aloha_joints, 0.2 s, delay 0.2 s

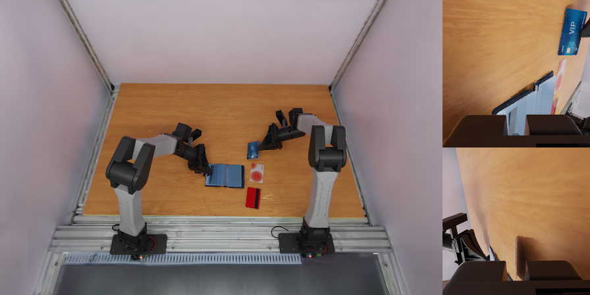R joints -1 132 90 -47 -60 3, 384 -167 31, 4 86 -50, -5 -50 -86, 0. L joints -21 116 65 -23 48 -24, 276 52 20, -9 -76 -64, -4 -64 77, 0. Camera -141 14 947, 50 -1 -86, -1 -100 1
[-0.364, 2.019, 1.142, -0.402, 0.834, -0.419, 0.00, -0.022, 2.302, 1.577, -0.816, -1.046, 0.059, 0.00]

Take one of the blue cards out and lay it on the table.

[-0.348, 2.033, 1.109, -0.406, 0.750, -0.384, 0.00, -0.027, 2.357, 1.609, -0.805, -1.038, 0.052, 0.00]
